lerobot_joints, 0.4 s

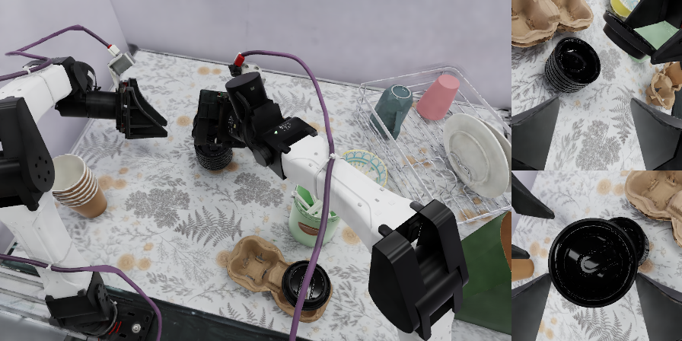R joints 48 123 106 -16 -2 32, 385 164 174, 55 64 -54, 47 -76 -44, 89. L joints 22 115 89 -66 75 57, 387 293 156, 36 -90 -25, -71 -43 55, 77. Camera -31 -23 750, 51 13 -85, 24 -97 0
{"right_j1.pos": 48.4, "right_j2.pos": 122.7, "right_j3.pos": 106.2, "right_j4.pos": -15.8, "right_j5.pos": -1.5, "right_j6.pos": 31.6, "right_grip.pos": 96, "left_j1.pos": 21.6, "left_j2.pos": 115.1, "left_j3.pos": 88.9, "left_j4.pos": -65.9, "left_j5.pos": 75.0, "left_j6.pos": 57.3, "left_grip.pos": 84}

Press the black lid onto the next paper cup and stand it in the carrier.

{"right_j1.pos": 42.8, "right_j2.pos": 112.6, "right_j3.pos": 91.8, "right_j4.pos": 1.7, "right_j5.pos": -12.1, "right_j6.pos": 50.9, "right_grip.pos": 93, "left_j1.pos": 19.4, "left_j2.pos": 100.3, "left_j3.pos": 72.6, "left_j4.pos": -20.9, "left_j5.pos": 77.6, "left_j6.pos": -2.2, "left_grip.pos": 99}
